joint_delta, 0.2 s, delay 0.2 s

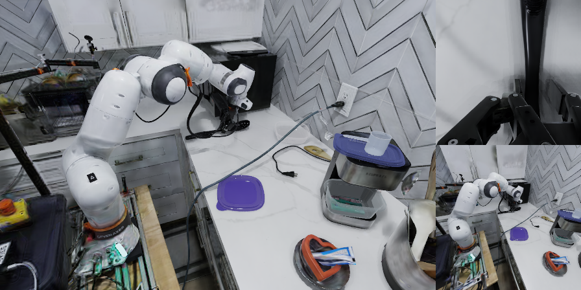R joints 14 34 10 -84 10 107 24, 579 307 17, -30 16 -94, 11 99 13, 36. Camera 139 -568 602, 35 74 -57, 90 -44 -2

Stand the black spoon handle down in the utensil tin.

R495498502498505494493464
